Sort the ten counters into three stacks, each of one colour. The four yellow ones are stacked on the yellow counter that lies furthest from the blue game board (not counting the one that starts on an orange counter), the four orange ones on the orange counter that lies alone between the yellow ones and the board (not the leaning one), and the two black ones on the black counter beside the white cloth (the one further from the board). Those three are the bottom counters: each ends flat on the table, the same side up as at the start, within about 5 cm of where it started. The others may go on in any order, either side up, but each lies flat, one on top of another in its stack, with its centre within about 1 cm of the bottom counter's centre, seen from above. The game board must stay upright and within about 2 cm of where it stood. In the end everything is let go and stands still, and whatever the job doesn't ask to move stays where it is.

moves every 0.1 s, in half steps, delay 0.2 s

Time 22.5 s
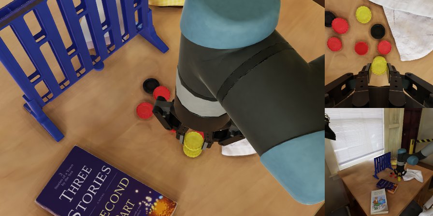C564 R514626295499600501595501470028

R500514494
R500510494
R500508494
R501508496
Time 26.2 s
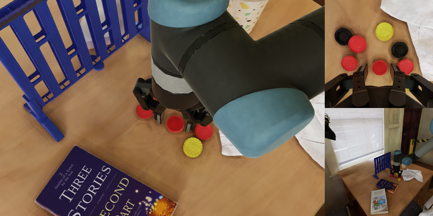C564 R507632306500600500595500470042

hold
hold
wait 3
R500498500500500500460
R500498500500500500460
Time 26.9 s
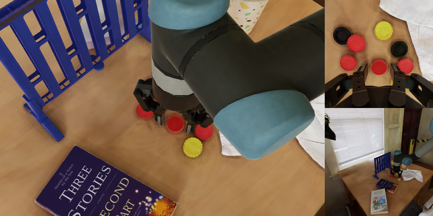C564 R507632306500600500595500470042

R500496500500500500460
R499496502500500500472
R499488502500500500472
R499480502500500500472
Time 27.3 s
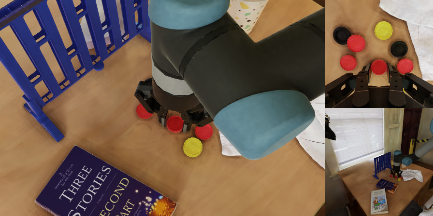C564 R507632306500600500595500470029

R486468508500504500490
R473462515500506500490
R448464529500510500490
R434470537499512502490
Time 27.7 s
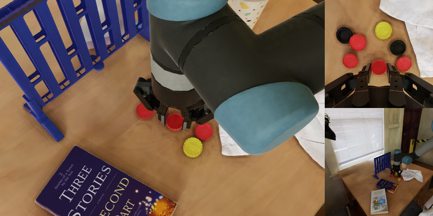C564 R505628307500600499595500468029

R435484535499512502490
R451494526500508500490
R474502512
R489502506
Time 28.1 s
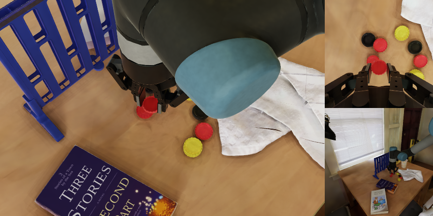C564 R495624312499600499592500462029

hold
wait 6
R500510500
R500520500
R500528500
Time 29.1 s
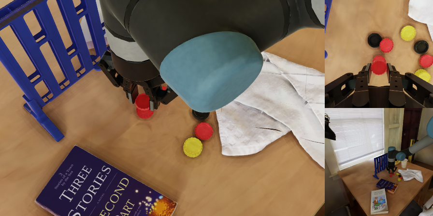C564 R494625313500600500592500462029

R503530499
R503526499
R503520499
R501510498
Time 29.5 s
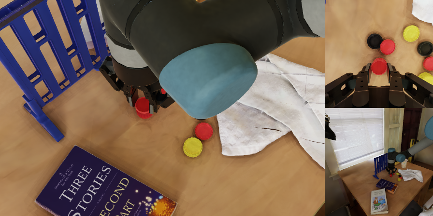C564 R493629313500600500592500462029

R503504499
hold
hold
hold
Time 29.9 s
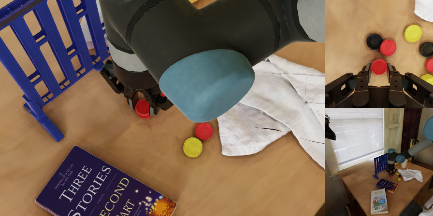C564 R494631313500600499592500462029

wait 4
R500498500500500500514
R500498500500500500514
R500492500500500500514
R500486500500500500508
R520476510500504500500
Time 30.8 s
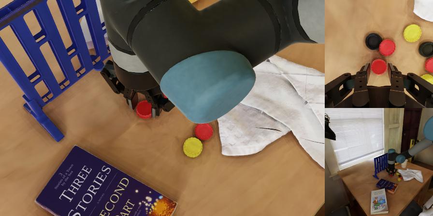C564 R494631313500600499592500462042

R541470522
R579472539502510501500
R601480549500512500500
R596488545500512500500
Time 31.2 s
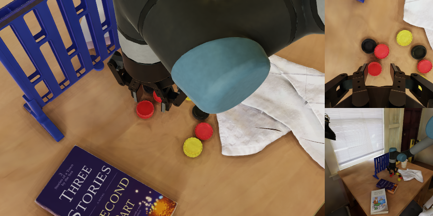C564 R500627316500600499591500459042

R574492537500508500500
R539496517
R516498508
hold
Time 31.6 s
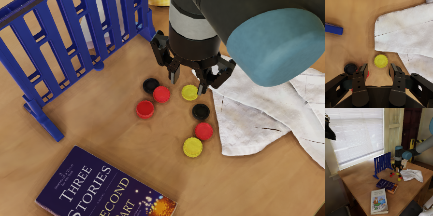C564 R515626323500600499589500454042

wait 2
R497510501
R498522499
R498534499
R499538497
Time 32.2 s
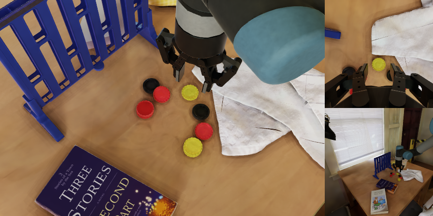C564 R515627323500600500589500454042

R499530497
R499522497
R499512497
R499510497
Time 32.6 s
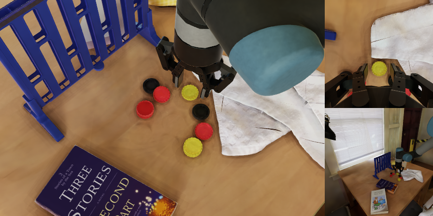C564 R515631323500600500589500454042

R499506497
R499506497
R501504498
hold
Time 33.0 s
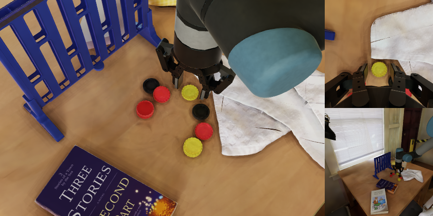C564 R515632323500600500589500454042

hold
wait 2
R500500500500500500460
R500498500500500500460
R500498500500500500460
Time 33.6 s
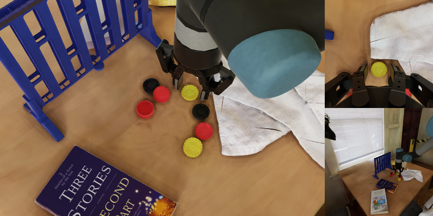C564 R515632323500600500589500454041

R500496500500500500472
R500484500500500500472
R500474500500500500472
R499456474500510500490
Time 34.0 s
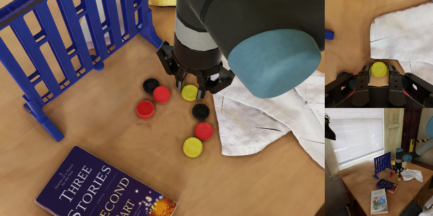C564 R515632323500600499589500454029

R498446448502520501490
R498448399502538501490
R500458371502548501490
R500476378500546500490
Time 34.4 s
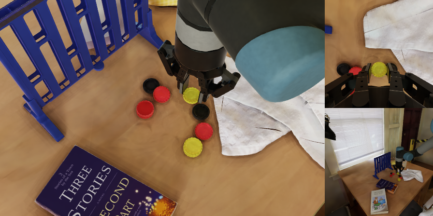C564 R515625314500600499583500444029

R498484405502536501490
R497494452502518501490
R499494480502506501490
R499494502
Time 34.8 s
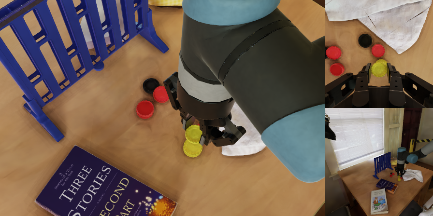C564 R515623295500600500567500426029

R499494502
R499494504
R499494504
R499496502
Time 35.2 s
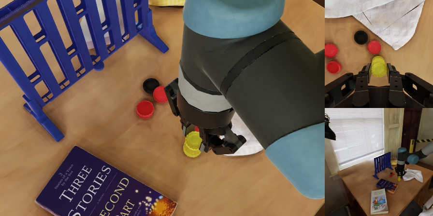C564 R515622295500600500568500426029

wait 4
R499510502
R499520502
R500528500
R503532499
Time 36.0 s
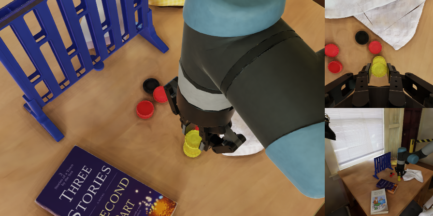C564 R515623296500600500568500426029

R503526497
R501522496
R501512496
R501510496
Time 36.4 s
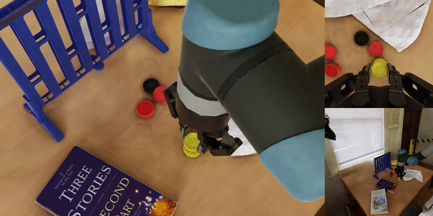C564 R515626296500600501568501426029

R503508497
R501508496
R501508496
R501504496
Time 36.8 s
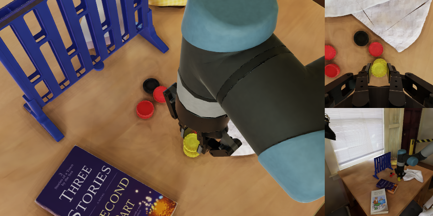C564 R515627296500600500568500426029

hold
hold
hold
hold
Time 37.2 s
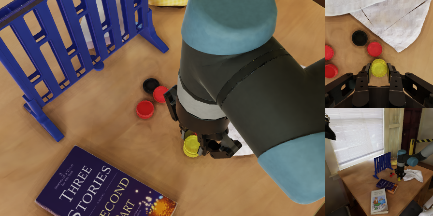C564 R515628295500600500568500426029

R500500500500500500514
R500500500500500500514
R500496500500500500514
R500494500499500502508
R503488508
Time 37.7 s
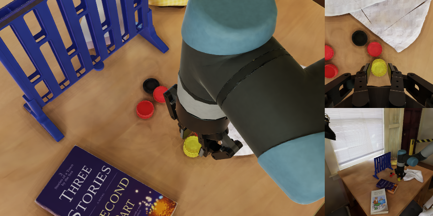C564 R515628295500600500568500426042

R508484514
R513484527
R516486532
R513490533
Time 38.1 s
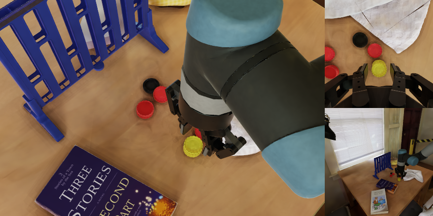C564 R516626297500600499568500426042

R512494526
R505496515
R503496510
R499496504
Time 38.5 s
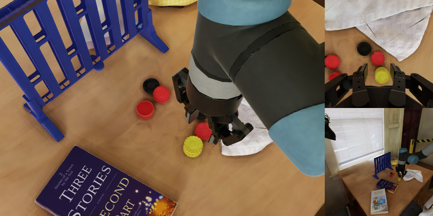C564 R519625301499600500568500426042

R499496504
R499498504
R499496504
hold
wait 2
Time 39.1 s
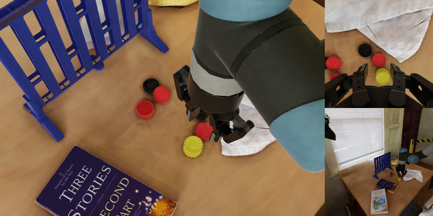C564 R519625301499600499568500426042

hold
R499512502
R499524502
R500536500
R501538498
R501530496
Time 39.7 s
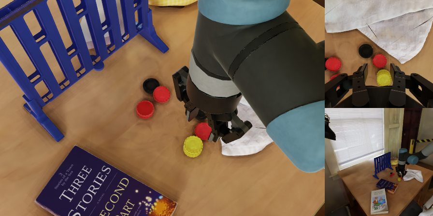C564 R518628302499600500568501426042

R501522496
R504514495
R502510494
R502506494
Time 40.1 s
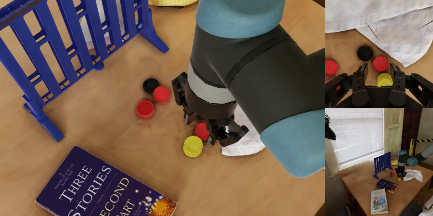C564 R518632302499600500568501426042

R502506494
R501506496
R501506496
R501504496
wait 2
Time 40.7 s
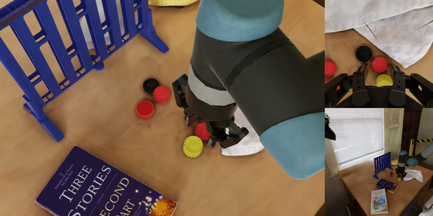C564 R518632302499600500568500426042

hold
hold
R500500500501502498460
R500498500501502498460
R500498500500500500460
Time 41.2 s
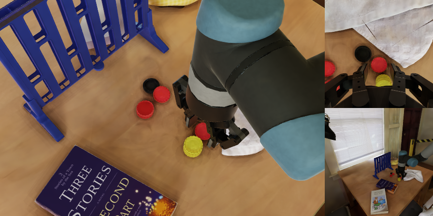C564 R519632302499600500567500426041

R500496500500498500472
R500486500500500500472
R500476500501502498472
R499462502
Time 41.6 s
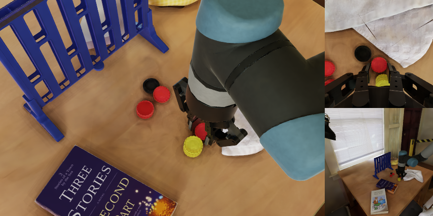C564 R519632301500600499568500426028

R499452504
R483456511502514501490
R468464518502530501490
R434480533502562501490
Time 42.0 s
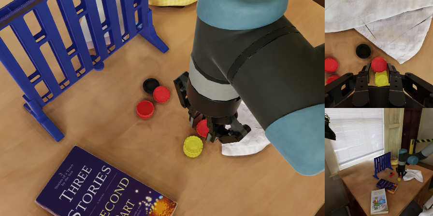C564 R518626301500600499566499425028

R412488541500582500490
R394496547500598500490
R394498547500598500490
R416500536500578500490
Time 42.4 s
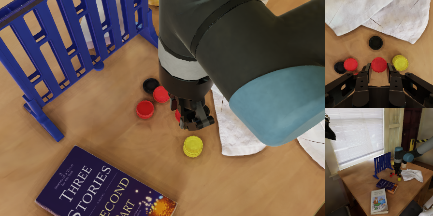C564 R504623308500600500526500404028

R439500526500556500490
R470498510500526500490
R485498505501510498490
hold
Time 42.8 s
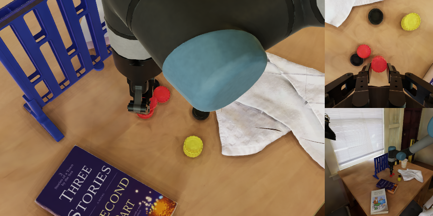C564 R492623313499600500486500401028

hold
hold
hold
R500510500
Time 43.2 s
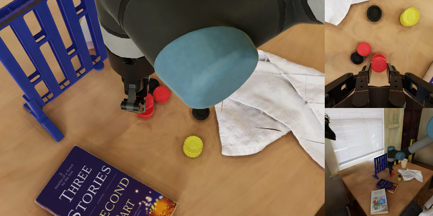C564 R492624313500600500487500401028

R500520500
R500528500
R500528500
R501524498
R501518498
R501510496
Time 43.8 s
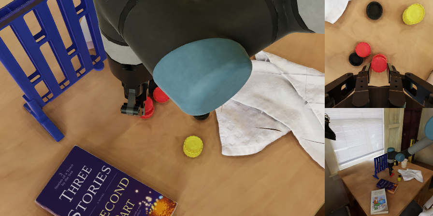C564 R492628314500600500487500401028

R501506496
R501502496
R501502498
hold
